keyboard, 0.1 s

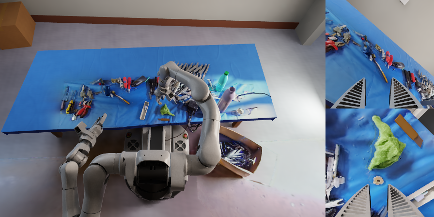R 6 1225 745, -9 99 10, -74 0 -67, 36. L -369 1111 540, 13 45 89, 75 -63 21, 50. Camera 1279, 2 88 48, 100 -2 0

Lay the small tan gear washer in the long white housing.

R> f10
